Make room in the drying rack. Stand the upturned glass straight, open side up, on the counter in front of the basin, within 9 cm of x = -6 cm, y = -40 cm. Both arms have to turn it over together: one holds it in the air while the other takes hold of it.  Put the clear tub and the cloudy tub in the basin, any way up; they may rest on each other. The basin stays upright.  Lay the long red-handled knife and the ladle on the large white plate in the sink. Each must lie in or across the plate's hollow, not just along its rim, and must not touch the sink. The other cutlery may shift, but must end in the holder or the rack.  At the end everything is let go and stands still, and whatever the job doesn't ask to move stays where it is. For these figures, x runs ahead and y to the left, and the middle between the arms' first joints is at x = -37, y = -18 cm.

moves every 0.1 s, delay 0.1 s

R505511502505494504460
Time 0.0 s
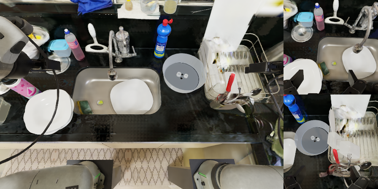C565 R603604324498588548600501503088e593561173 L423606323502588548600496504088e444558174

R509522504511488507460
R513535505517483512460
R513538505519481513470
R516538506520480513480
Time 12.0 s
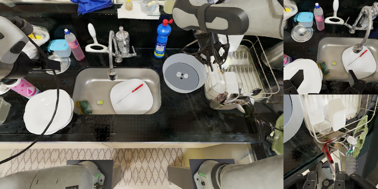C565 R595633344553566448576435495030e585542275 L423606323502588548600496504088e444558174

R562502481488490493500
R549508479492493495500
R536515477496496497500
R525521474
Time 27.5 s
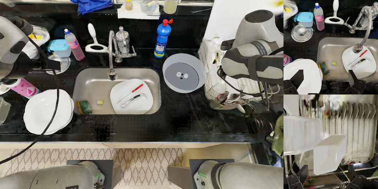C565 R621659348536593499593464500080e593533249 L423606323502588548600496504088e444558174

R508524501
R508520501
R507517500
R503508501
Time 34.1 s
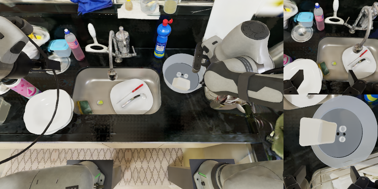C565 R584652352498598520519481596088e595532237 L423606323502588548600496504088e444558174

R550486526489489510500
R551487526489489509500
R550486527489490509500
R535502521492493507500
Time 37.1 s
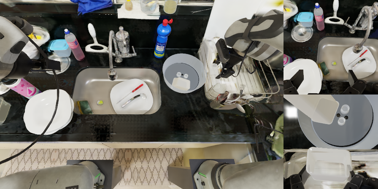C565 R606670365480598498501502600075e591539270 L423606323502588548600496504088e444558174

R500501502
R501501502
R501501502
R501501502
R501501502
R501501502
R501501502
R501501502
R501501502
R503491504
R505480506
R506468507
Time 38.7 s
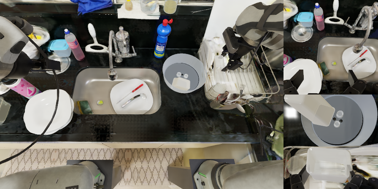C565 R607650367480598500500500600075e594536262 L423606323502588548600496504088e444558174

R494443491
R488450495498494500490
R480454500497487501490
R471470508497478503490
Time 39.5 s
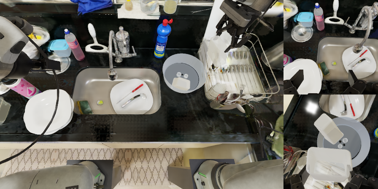C565 R587625372478596484449503586075e590538266 L423606323502588548600496504088e444558174

R475496516497470505490
R479504519497470504490
R480506520496470504490
R483515519496472503490
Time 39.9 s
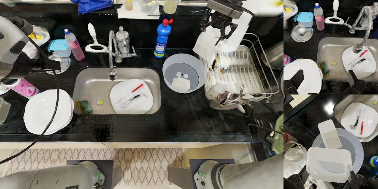C565 R576627380482594471416500554075e585546281 L423606323502588548600496504088e444558174

R485524518497474503490
R493538510498485501490
R499544503499496500490
R504547499e509503504
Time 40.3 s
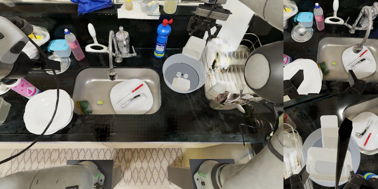C565 R572642385487593464406500533075e583555292 L423606323502588548600496504088e444558174

R502548498e511504505
R502548499
R502548499
R500539499
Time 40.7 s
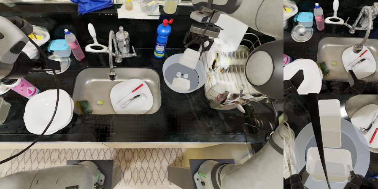C565 R572663385487593465406499533075e586558295 L423606323502588548600496504088e444558174

R501528499e510507507
R501518500e513505505
R503516500
R502509499
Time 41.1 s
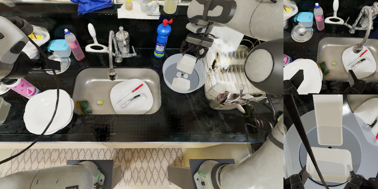C565 R573674385486593465406499533075e587561298 L423606323502588548600496504088e444558174

R499502499
R502496499
R503497499
R503498498
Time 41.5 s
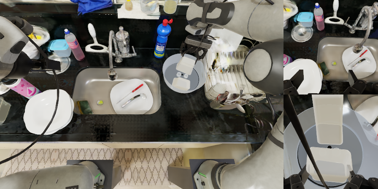C565 R572675385486593465406499533075e588561299 L423606323502588548600496504088e444558174

R502498499
R502498499
R501498499
hold
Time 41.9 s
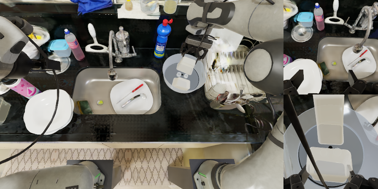C565 R573674385487593465406499533075e588561299 L423606323502588548600496504088e444558174

hold
hold
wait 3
R500500500500500500514
R500500500500500500512
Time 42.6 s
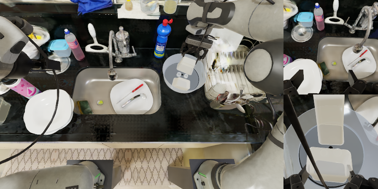C565 R573674384487593465406499533075e588561298 L423606323502588548600496504088e444558174

R500499500500500500512
R500499500500500500507e510500501
R501490504e513500501
R503480508
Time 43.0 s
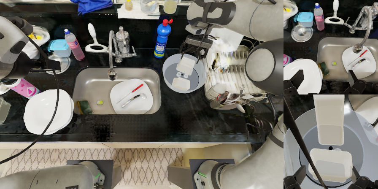C565 R573673385487593465406500533087e589561298 L423606323502588548600496504088e444558174

R507465511
R506457510499500500500
R515457492496504502500e516491492
R523462475493507503500e522484484
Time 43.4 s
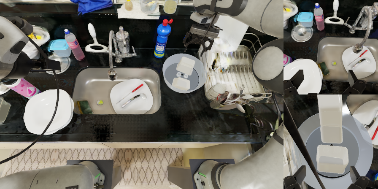C565 R576657387486592463406500535087e593558296 L423606323502588548600496504088e444558174

R529470461492509504500
R526472459493509504500
R528481460492510505500
R538487464491511505500
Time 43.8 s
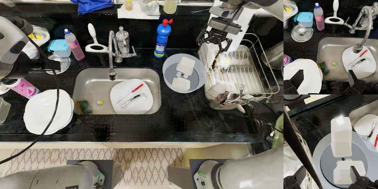C565 R588645370475586456412500548087e601552289 L423606323502588548600496504088e444558174

R547501474490512506500
R549510483490512506500
R549517489490512505500e535521513
R550517491490511505500e539526514
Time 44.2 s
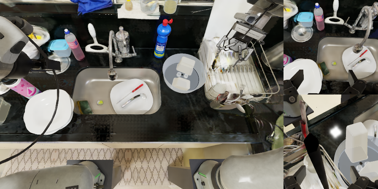C565 R609648361460576449423502563087e610553288 L423606323502588548600496504088e444558174

R543520489491510505500
R534525487492508504500
R509534488496504502500
R494537488499502501500
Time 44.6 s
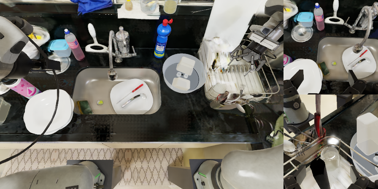C565 R624659355450568446431506572087e620561291 L423606323502588548600496504088e444558174

R488530490e506498495
R491522492e509499494
R498508497
R500502500
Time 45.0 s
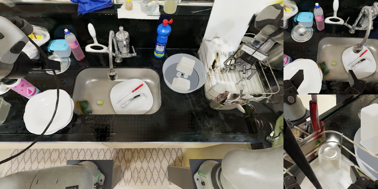C565 R620668351449568447431505573087e622561290 L423606323502588548600496504088e444558174

R499500502
hold
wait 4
R494506495499500501493
R489512490498501502493
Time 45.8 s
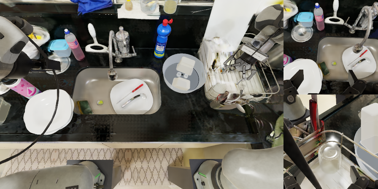C565 R619669351449568447431505572086e623561290 L423606323502588548600496504088e444558174

R484519485498501502494
R483520485499501502500
R484517486e508498493
R486514487e509497492
